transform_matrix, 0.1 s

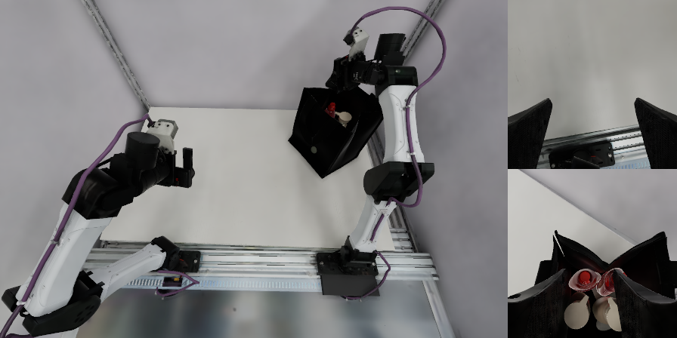R 530 -248 368, 76 49 -42, 56 -83 5, 51. L 199 235 323, 76 -13 -63, -18 -98 -1, 86. Camera -119 11 855, 51 1 -86, 2 -100 0
right matrix: 0.326 0.558 0.763 0.530 0.272 -0.829 0.490 -0.248 0.906 0.048 -0.421 0.368; gripper: 0.051
left matrix: 0.621 -0.178 0.763 0.199 -0.119 -0.984 -0.133 0.235 0.775 -0.008 -0.632 0.323; gripper: 0.086

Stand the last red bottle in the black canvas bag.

right matrix: 0.460 0.312 0.831 0.506 0.140 -0.950 0.279 -0.266 0.877 -0.012 -0.481 0.387; gripper: 0.067
left matrix: 0.621 -0.177 0.763 0.199 -0.119 -0.984 -0.132 0.235 0.775 -0.009 -0.632 0.323
